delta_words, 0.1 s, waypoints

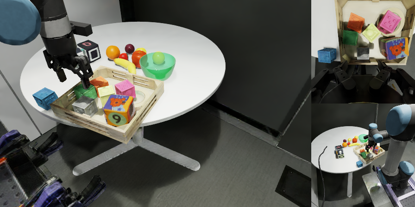R -253 341 483, -1 100 0, 91 1 -42, 85. Camera 482, -1 67 75, 100 2 0

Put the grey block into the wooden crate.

R right 1 up 8 away 1 tipright 1 open 1
